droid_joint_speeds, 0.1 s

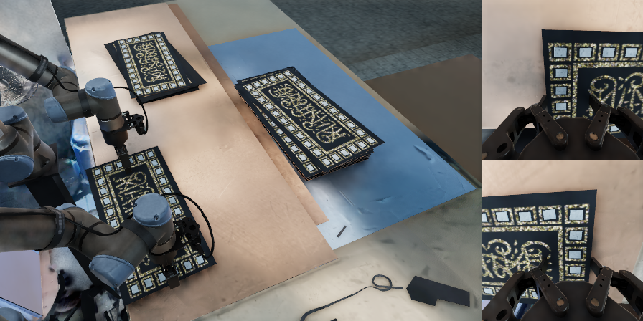R joints -53 -89 -143 -36 94 32, 343 -235 18, -2 8 -100, 8 -99 -8, 88. L joints -90 -84 -146 -39 86 -5, 306 197 23, 1 -8 -100, 8 -99 8, 88. Camera 355 -742 942, 26 64 -73, 93 -38 0

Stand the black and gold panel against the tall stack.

[0.37, 0.19, -0.28, 0.12, -0.03, 0.55, 0.00, 0.17, 0.10, -0.18, 0.07, 0.00, 0.37, 0.00]
